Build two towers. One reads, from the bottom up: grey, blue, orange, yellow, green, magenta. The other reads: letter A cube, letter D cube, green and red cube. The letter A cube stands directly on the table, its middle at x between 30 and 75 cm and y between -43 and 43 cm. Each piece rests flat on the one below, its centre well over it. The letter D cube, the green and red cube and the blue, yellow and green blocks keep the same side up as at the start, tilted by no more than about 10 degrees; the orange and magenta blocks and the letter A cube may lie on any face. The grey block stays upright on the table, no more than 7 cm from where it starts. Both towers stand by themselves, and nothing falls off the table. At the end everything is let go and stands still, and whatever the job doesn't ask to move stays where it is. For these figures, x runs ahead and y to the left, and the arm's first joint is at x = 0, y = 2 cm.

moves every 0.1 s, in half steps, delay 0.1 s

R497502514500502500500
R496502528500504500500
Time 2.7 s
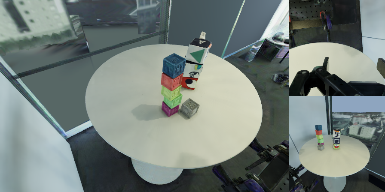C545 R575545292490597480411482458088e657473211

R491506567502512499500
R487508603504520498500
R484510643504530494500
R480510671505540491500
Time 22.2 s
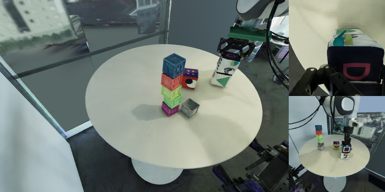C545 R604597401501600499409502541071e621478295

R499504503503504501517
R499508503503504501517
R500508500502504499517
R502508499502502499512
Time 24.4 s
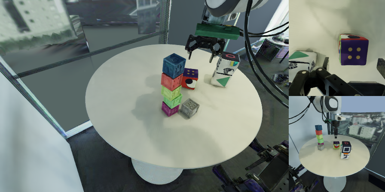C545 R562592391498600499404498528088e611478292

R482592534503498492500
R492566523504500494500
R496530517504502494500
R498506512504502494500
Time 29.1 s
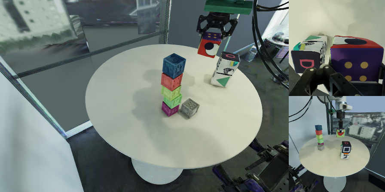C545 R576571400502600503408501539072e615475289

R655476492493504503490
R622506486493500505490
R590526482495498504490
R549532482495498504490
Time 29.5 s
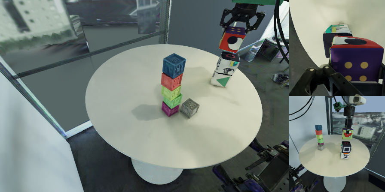C545 R599569403503600501410502544072e621473287

R519530483498496505490
R501516487498496505490
R496504491500496504490
R496496495500496504490
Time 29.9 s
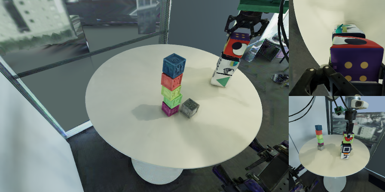C545 R604574401503600500410503544072e622473287

R496492495500496504490
R496492495500496504490
R496492495500496504490
R496492495500496504490
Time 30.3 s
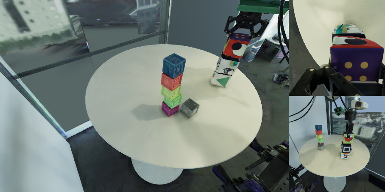C545 R604575401502600500410502544072e622473287

R498492496
R500492496
R500494496
R500496496
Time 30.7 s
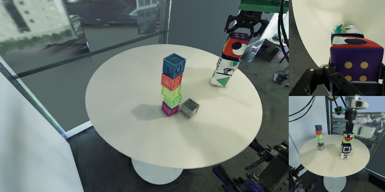C545 R604574401501600500409501542072e622472287

R500500496
R500502496
hold
hold
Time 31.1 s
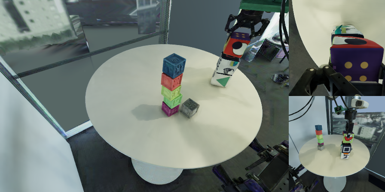C545 R604574401501600500409501542072e623472286

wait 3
R499506498
R498516496
R498522496
R497524499500498500490
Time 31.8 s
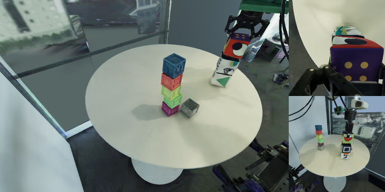C545 R604575400501600499409501542072e623472286

R497518503
R497512508
R498508510
R498508512
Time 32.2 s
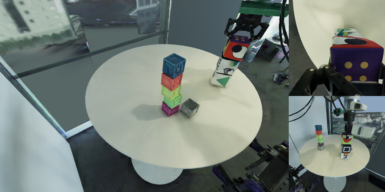C545 R603576399501600498409501542072e623472286

R498512512503500501516
R498516512503500501516
R499516509502500499516
R499514509502500499510
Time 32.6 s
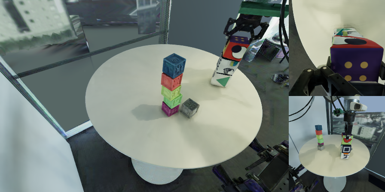C545 R603577399500600499409501542082e623472286

R499512509
R499510509
R499494507
R500480504
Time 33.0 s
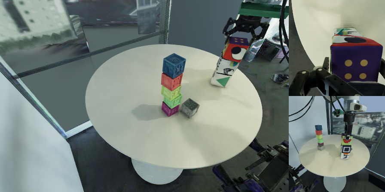C545 R603577399500600499409501542088e623472286

R500458504
R500438504
R483424490
R466420475497504499500
R426430448493510499500
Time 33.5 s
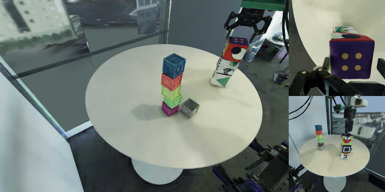C545 R602571400499600501409499541088e623471284

R392442428491518499500
R365454411487526501500
R353464401488532503500
R353468397486536504500
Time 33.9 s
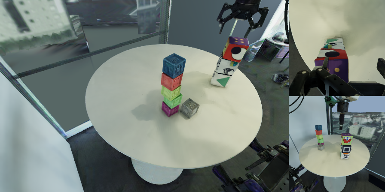C545 R586562390498600498412499547088e622468279

R358472394484540504500
R362470393484540504500
R363470395485542506500
R363470395485540506500
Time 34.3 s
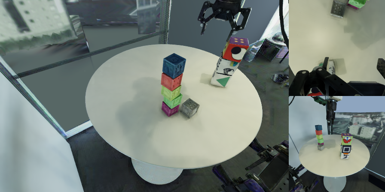C545 R562558376493599492420499561088e618467274

R362470393487540505500
R371476398489534505500
R378480406489532505500
R401500424492526501500
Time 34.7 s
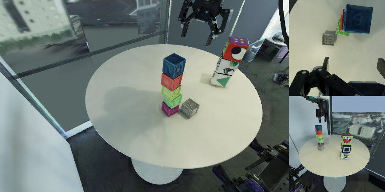C545 R540554361486598488431499572088e616466271

R422518442494520500500
R451532466497516499500
R472540484498512501500
R488532496498510501500
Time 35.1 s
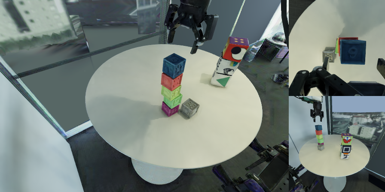C545 R528555352485598487436500577088e614466269

R494522502497508499500
R495512504499508498500
R495506504499508498500
R495504504499508498500
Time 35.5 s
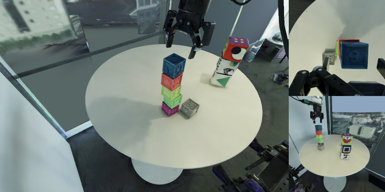C545 R527558351484598486436500577088e614466269

R495504504499508498500
R495504504
R495504504
R495502504
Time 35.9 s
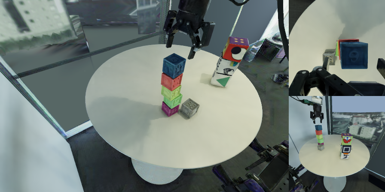C545 R527558351484598487439501579088e613467269

R497500503
R497498503
R498496505
R500498504
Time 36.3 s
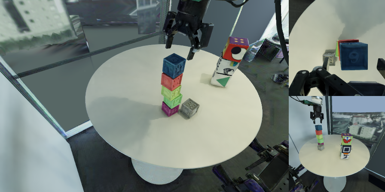C545 R527559351484598487439501580088e613467269

hold
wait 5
R495512498500494500500
R487524499500492500500
R487542499500492500500
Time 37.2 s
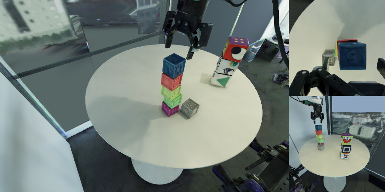C545 R526559351484598487439501580088e612467270

R488558503500492500500
R493556505501494502500
R497548503503494501500
R501530502503494503500
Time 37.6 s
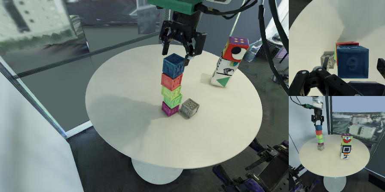C545 R525566352485598485438503579088e610469273

R503516497503494503500
R505506496503496503460
R505504496503496503460
R504502494503496503460
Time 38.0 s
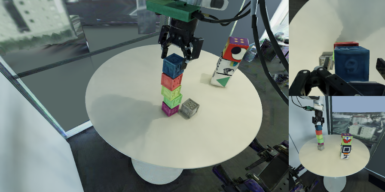C545 R524569352486598485438503578086e609469274

R506504493503496503460
R506502493501496502460
R505500491501498502460
R505498491500498500460
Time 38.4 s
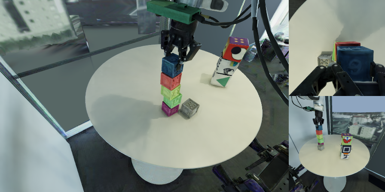C545 R524569353485598486437501578049e609469274

R504498494500500500460
R503484497500500500460
R502470499
R510436498
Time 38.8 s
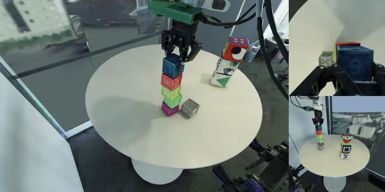C545 R525569352485598487436501577049e610469273

R520406496
R549376493
R570356490
R587368490
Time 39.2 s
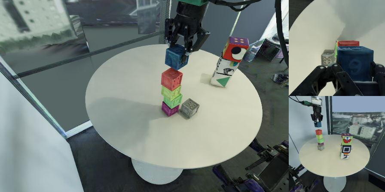C545 R527558350484598487436500577049e614466268

R593390489
R590446488
R586496488
R576566486
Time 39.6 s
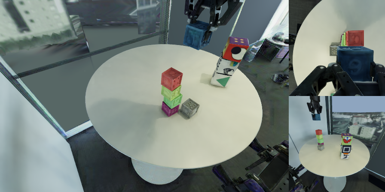C545 R540542349483598488437499577049e621463260

R566612488
R551650492
R539668495
R525676498
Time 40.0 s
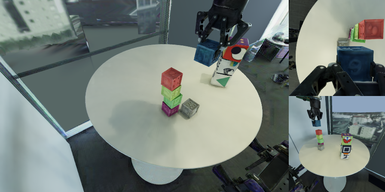C545 R549558347486598487436501577049e624462258

R514678503
R506670508
R500660511
R493636514
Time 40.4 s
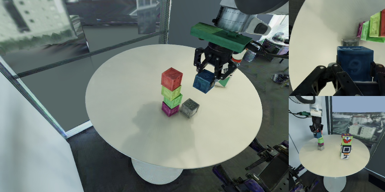C545 R553585345486598487436501577049e620464264

R488614514
R484582513
R482558514
R481532512
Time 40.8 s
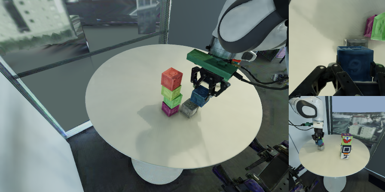C545 R555602345486598487436501577049e615467272

R481514512
R481504512
R481500512
R483500511
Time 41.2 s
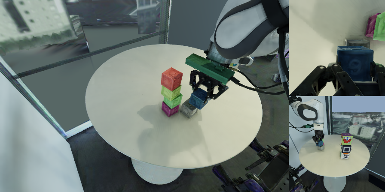C545 R555605345486598487436501577049e614468273

R483502511
R487502510
R490504508
R495504504
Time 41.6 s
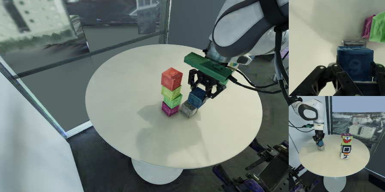C545 R553604346485598487437500577049e613468274

hold
hold
R504498498
R503496497
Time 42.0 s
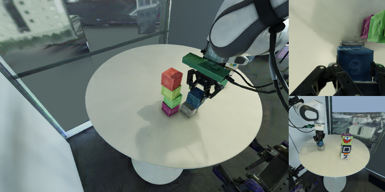C545 R552605347485598487437501577049e612469275

R503496497
R503496497
R503496497
R504496498
R504496498
R504496498
R502496499
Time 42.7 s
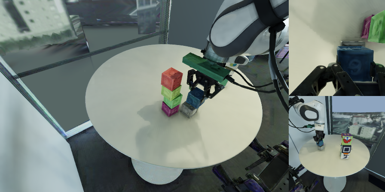C545 R552605347485598486437501577049e612469275

R501496497
R501496497
R494506500500498500490
R487514501
R488524503
R487532505
R490530506
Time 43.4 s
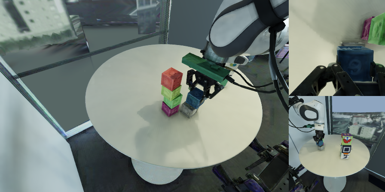C545 R551605346485598486436501577049e612469275

R491528510
R492522512
R490518513
R490516513
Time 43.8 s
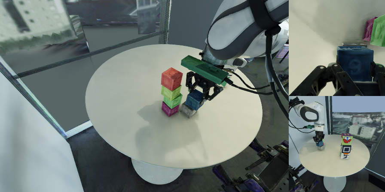C545 R551607346486598485436502576049e611470276

R492516512
R491518510503500501540
R494520507501498502540
R495514504501498502540
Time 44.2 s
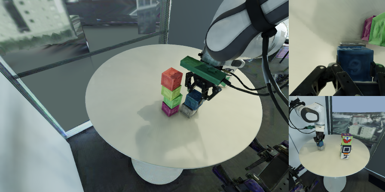C545 R551608347485598486436501577052e610470277

R496506502500500500533
R499486498500500500524
R502468495500500500515
R501434493500500500506
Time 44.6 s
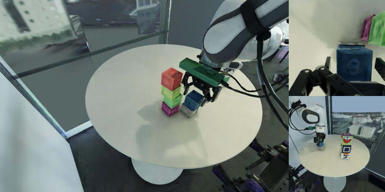C545 R550610348485598486435501576085e610471278

R504406490
R507362486502500495500
R512332486504500490500
R510314487509502485500
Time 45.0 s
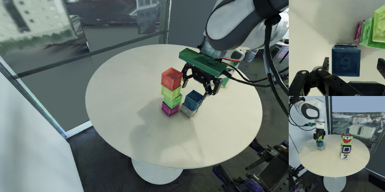C545 R548599349484598487434499575088e613469274

R507306486512504482500
R496324486511504480500
R486346488510504478500
R468394496511506480500
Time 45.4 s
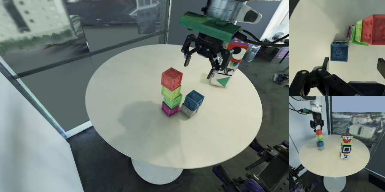C545 R545572349489599492433498574088e619464264

R453434502509506481500
R434488508508506482500
R419524514508506482500
R425554518506506482500
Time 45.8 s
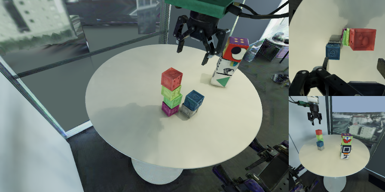C545 R537561348493600497433498574088e618464262

R435568521505506485500
R460560523504506488500
R481546523505506491500
R497522519506506493500
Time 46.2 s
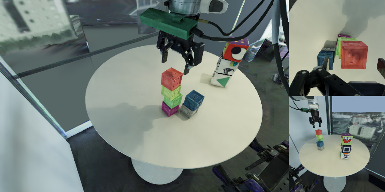C545 R525571348498600497433501574088e609468270

R504504516507506495500
R508492510507506495500
R508488510507506495500
R509488507505506496500
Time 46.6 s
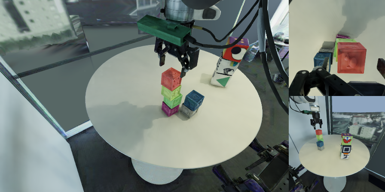C545 R524574349499600497433501574088e607469272

R511490506505504496500
R510492502505504496500
R509494501
R507494497
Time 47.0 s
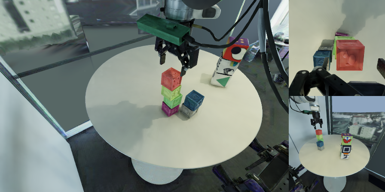C545 R524573351500600499434501575088e607469272

R506494498
R506496498
R507498497
R507500497
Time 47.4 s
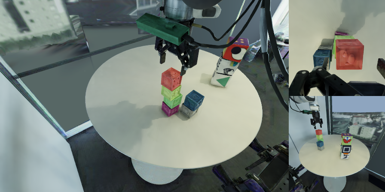C545 R524573351500600500435500576088e607469272

R507502495
R507502495
R505502496
R503502497
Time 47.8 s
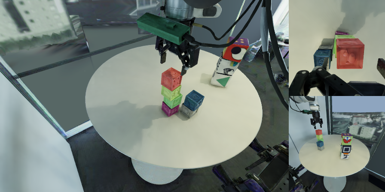C545 R525573351501600500435500576088e608469271

hold
hold
hold
hold
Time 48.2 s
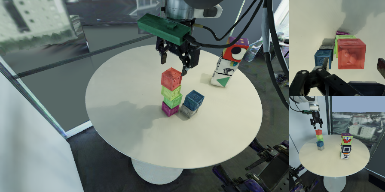C545 R525573350501600500435501576088e608469271

hold
R498512501500498500500
R497526499500494500500
R496544500
R493556503
R490556508
R489552511
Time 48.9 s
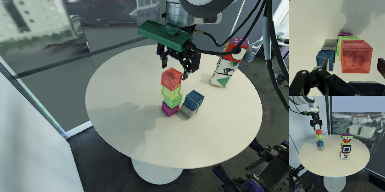C545 R526577349502600499434502575088e607469271

R488536514
R486524514
R486514514502498504460
R486512514502498504460
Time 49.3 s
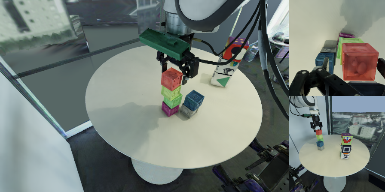C545 R526581348502600499434502575087e606470273

R486512514502498504460
R486512514502498504460
R489512511501496502460
R492510508500498500460
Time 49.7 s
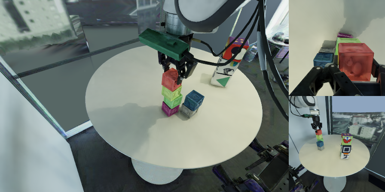C545 R526582349501600500434501575053e606470273

R493508505498498501460
R495508504498498501460
R495494504498500501460
R497480503
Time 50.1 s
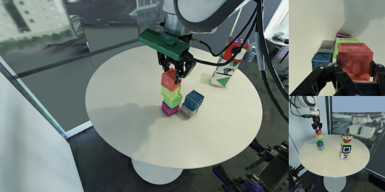C545 R525582350501600500433500574049e606470273

R499448503
R502416499
R513370495
R524332490
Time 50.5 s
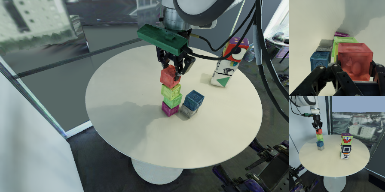C545 R524578351501600500433500574049e607470273

R547314483
R566312477
R585348471498504501490
R597384468
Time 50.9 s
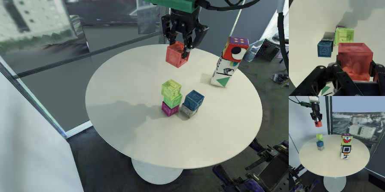C545 R529555353501600501433500574049e612467268

R596446466
R593494463
R583560461
R572602464
